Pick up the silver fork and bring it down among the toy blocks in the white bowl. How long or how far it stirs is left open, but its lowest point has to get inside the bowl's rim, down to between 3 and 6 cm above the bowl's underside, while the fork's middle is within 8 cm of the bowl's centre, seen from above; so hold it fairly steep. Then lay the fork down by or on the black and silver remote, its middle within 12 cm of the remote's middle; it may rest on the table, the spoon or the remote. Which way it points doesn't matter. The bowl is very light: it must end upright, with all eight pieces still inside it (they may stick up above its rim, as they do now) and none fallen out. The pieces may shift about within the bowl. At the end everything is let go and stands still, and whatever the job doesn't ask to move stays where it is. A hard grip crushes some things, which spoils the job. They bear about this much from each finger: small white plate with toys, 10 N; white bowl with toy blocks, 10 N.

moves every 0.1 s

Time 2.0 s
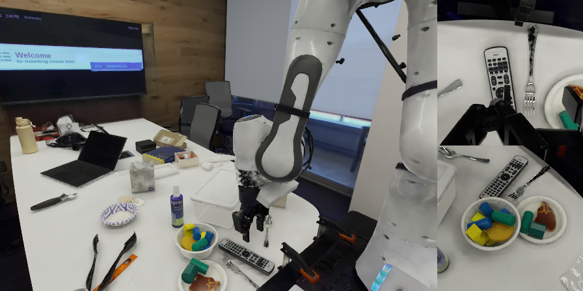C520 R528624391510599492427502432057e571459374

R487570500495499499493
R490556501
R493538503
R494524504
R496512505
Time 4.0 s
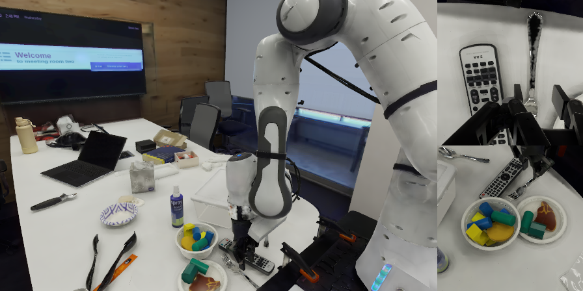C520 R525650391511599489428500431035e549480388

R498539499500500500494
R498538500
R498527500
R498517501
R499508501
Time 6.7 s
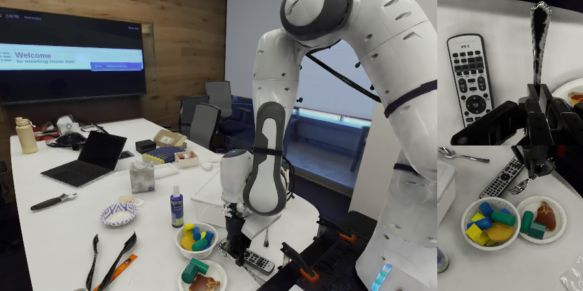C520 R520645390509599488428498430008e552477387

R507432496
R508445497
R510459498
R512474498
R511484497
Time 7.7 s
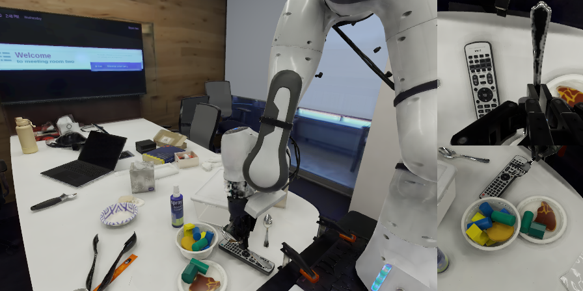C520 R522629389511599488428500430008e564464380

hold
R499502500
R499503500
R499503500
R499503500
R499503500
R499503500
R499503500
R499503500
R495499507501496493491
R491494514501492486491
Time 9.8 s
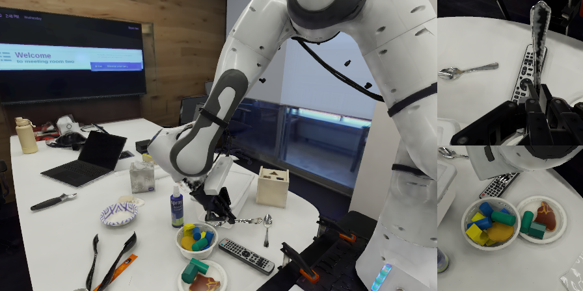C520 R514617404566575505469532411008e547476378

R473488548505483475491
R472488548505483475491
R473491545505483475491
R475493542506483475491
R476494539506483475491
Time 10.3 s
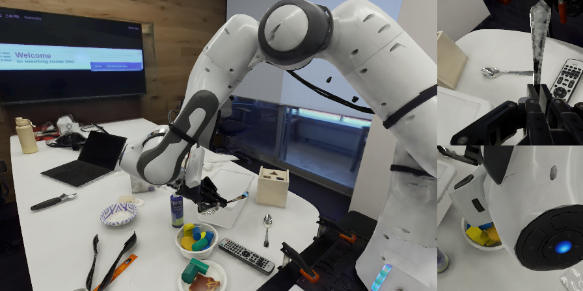C520 R508610417583553520498538408008e535491378

R477495536506483476491
R478496532506483476491
R480496530506482476491
R482497526507482476491
R483498523507482476491
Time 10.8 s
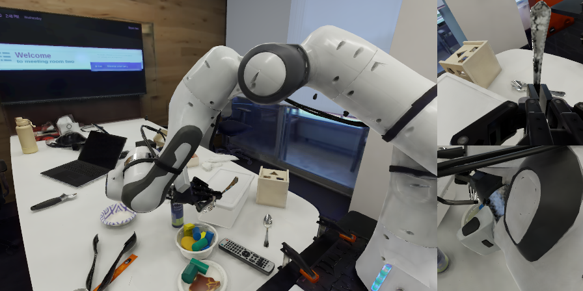C520 R504608425589527538527535411008e526508373

R484500519507482475491
R486500516507482475491
R487509513506486483491
R488518511506491490491
R489520510505494495491
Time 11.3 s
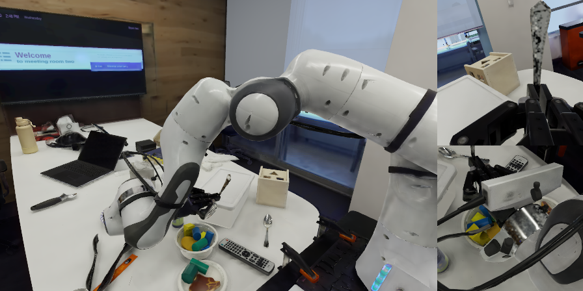C520 R503611427586506551548528417008e521521367

R490519511505496498491
R490517511505496499491
R490516510505496499491
R490515509505496499491
R490515509504496499491
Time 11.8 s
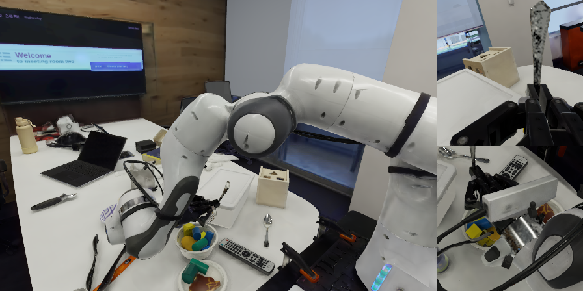C520 R503618428586506551548528417008e521529367

R490514508505496499491
R491514508505496499491
R491510508505496499491
R491508508505496499491
R491507507505496499491
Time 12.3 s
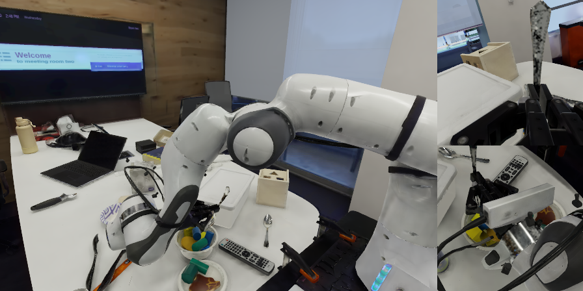C520 R503623428586506551548528417008e521534367

R491506507505496499491
R491507507504496499491
R492508507504496499491
R492507507505496499491
R493504507505496499491
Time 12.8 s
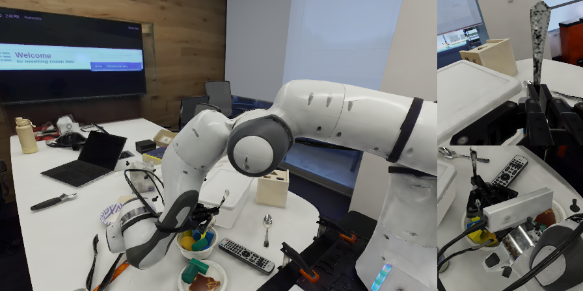C520 R502626428586506551547528417008e521537367

R493502507505496499491
R492500506505496499491
R492499506505496500491
R492498506504496500491
R494499505504496499491
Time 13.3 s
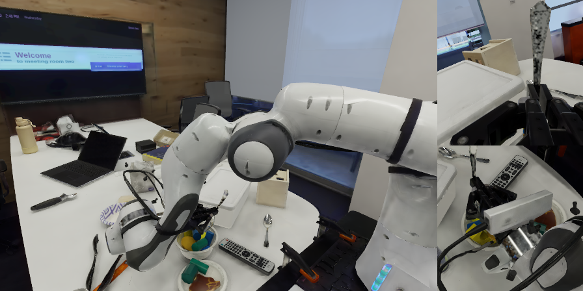C520 R501626429585505552549530418008e521539366

R496500504503497499491
R498501503
hold
hold
hold
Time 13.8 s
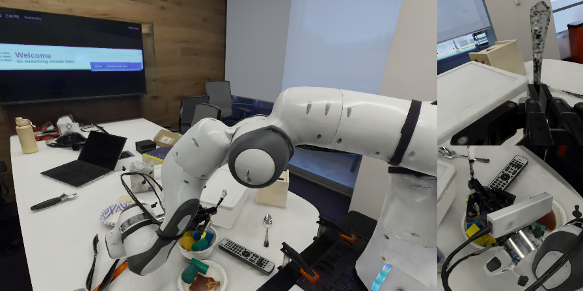C520 R500626430584502554551531420008e521541365

hold
hold
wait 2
R501481499
R501463499
R502457499498503507491
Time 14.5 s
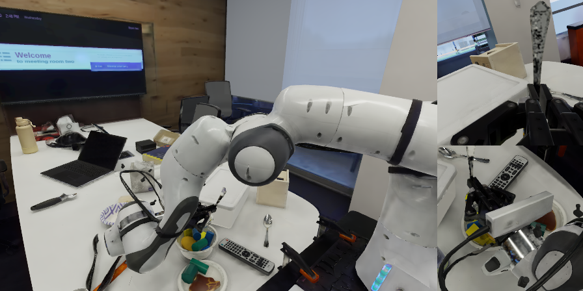C520 R500622430584502554551532420008e521538366

R505456499496506513492
R511465497494509520491
R518477493493512526491
R525488490493514529491
R530495486493514529491
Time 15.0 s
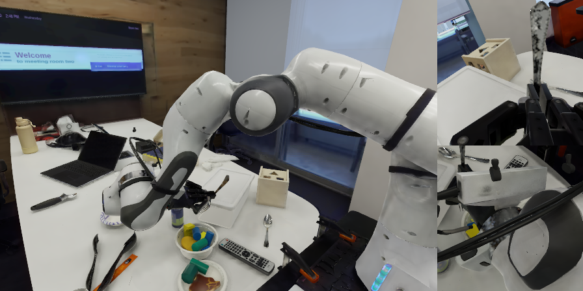C520 R500612432587523544535536413008e524517372

R535503483493514529491
R539508480494514529491
R544515478494514529491
R548519476495515529491
R550522475495514528491
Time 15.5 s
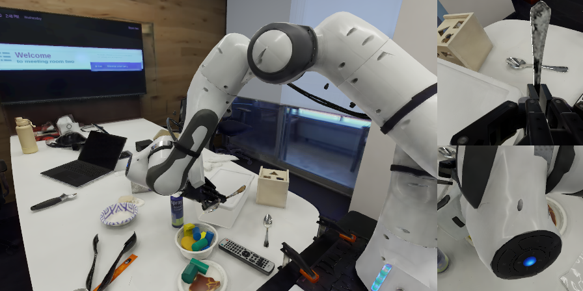C520 R510618432580553529510536407008e534496381

R551524474496514527491
R543519475497512522491
R541519474496513522491
R538521474496513523491
R531517476497512520491
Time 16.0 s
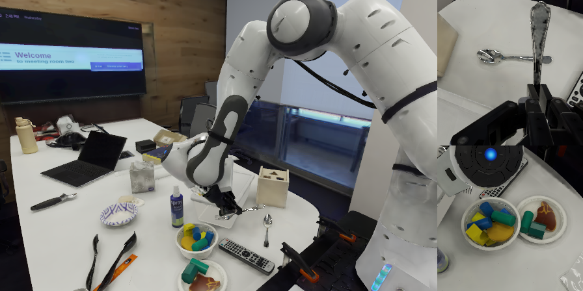C520 R524629429567572517491531405008e545484387

R532519477497513521491
R532522478496514524491
R530525480496516526491
R531525482495517527491
R526523484496517527491
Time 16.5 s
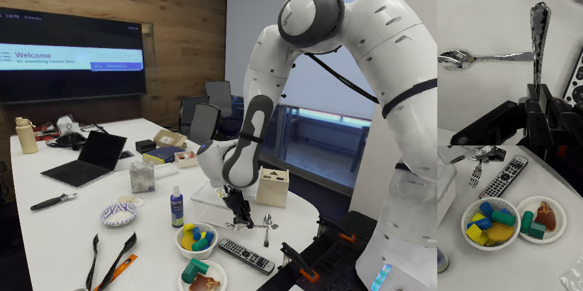C520 R534641426546589503471519406008e555481395

R520521485496517528491
R513520487496517527491
R508520488496516527491
R503521490497512519492
R501521491498507512491
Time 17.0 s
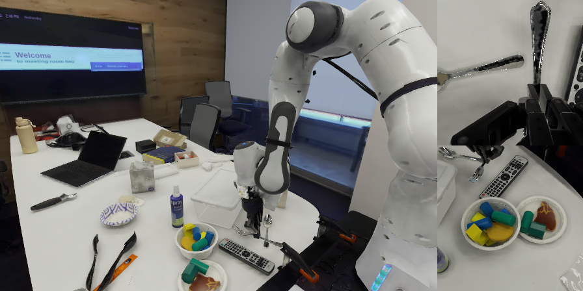C520 R540651424518598493452502413008e564483404

R498520492499503506491
R494512493500502504492
R493510497501501503491
R494509500502501503491
R495509501502501502491
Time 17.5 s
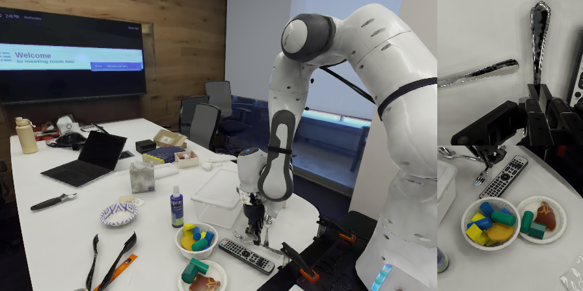C520 R540656422515598491451500413008e563487407

R496509500
R496509500501502502491
R496509500501502502491
R496508500502502502491
R497505500502502502491
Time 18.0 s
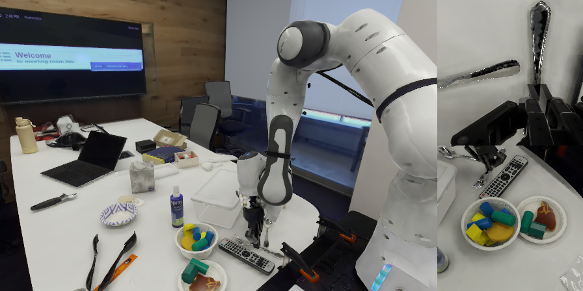C520 R540660422515598491452500413008e561490408

R497503500502502502491
R496500499502503502491
R496500499501503502491
R496500499501503502491
R496500499501503502491
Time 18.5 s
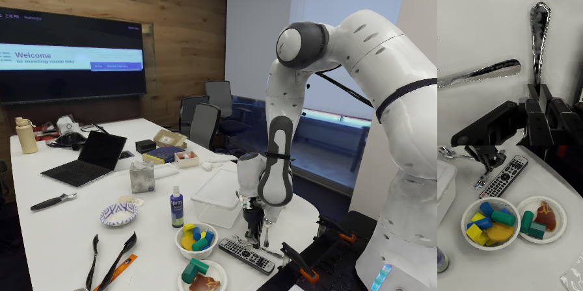C520 R539660422515599491452500412008e561491408

R497500499501503502491
hold
hold
R500500498
R500500497
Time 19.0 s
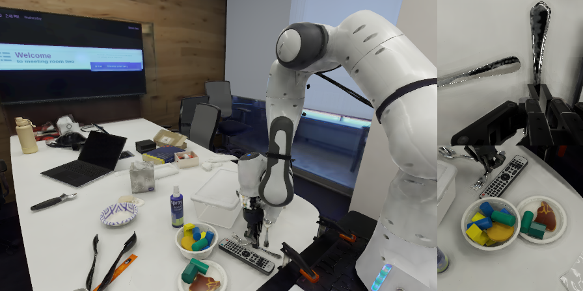C520 R539660423513599492450500414008e560491408

R500500497
R501500497
R501500497
R501500497500500499521
R501500497500500499521
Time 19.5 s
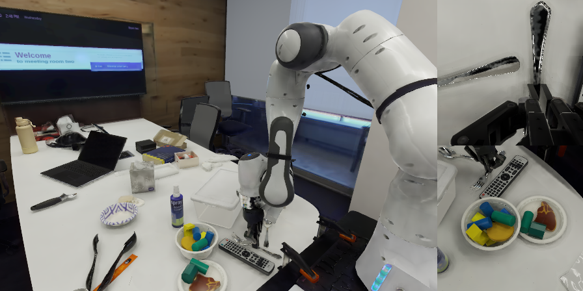C520 R539660422513599492449500414013e560491408

R501500498500500499521
R501499500500500500513
R501498504
R501497505
R501497504
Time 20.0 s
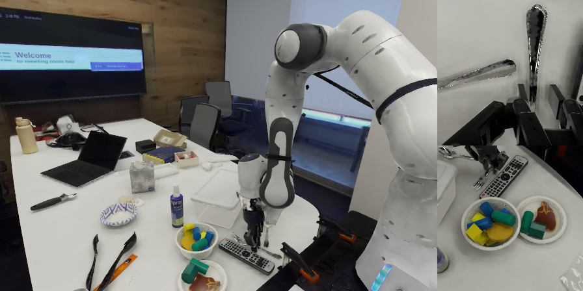C520 R539661421513599492449500414030e560491408

R500497503
R499497502
R499497502
R499497502
R499498502
R500481501
R500465500
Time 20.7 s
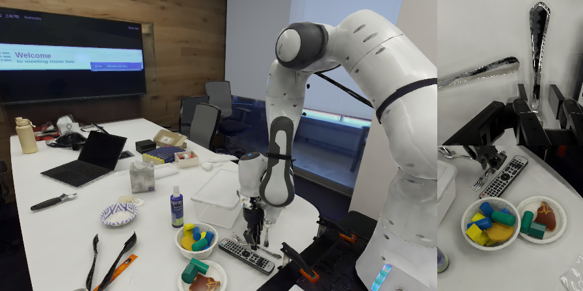C520 R538659423512599493449500414030e561489407

R501443498499499499526
R504425495499499498526
R507413494499499498540
R509407492499499498540
R511431490499499497537
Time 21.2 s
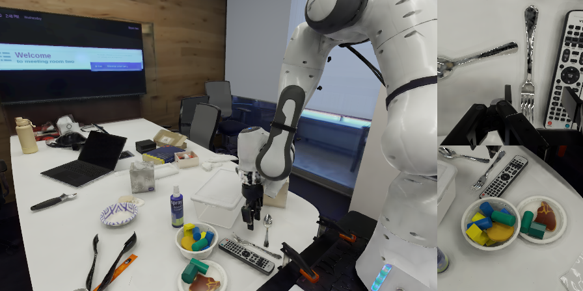C520 R536635425511599494449500414063e573472399

R512457489499499497529
R510480487498499498520
R506495487497499498511
R504500489496499499500
R502500492497499499500
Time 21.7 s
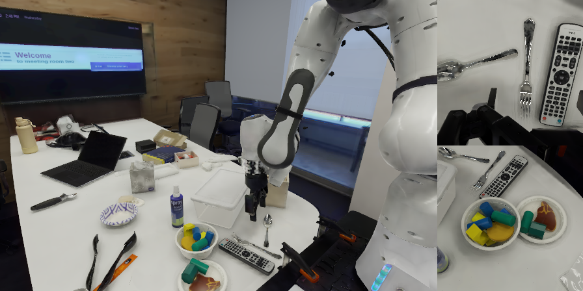C520 R539627423513599494449501414087e578465392

R500500495
R500499498
hold
hold
hold
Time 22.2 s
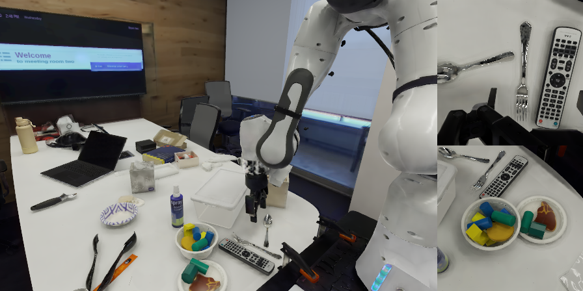C520 R539627422513599492450500413087e578465392

hold
hold
hold
hold
hold
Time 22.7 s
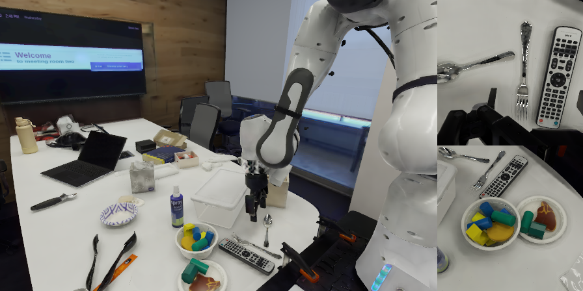C520 R539627422513599492450500413087e578465392

hold
hold
hold
hold
hold
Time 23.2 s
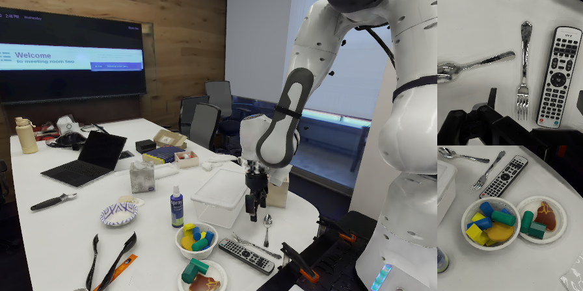C520 R539627422513599492450500413087e578464392

done
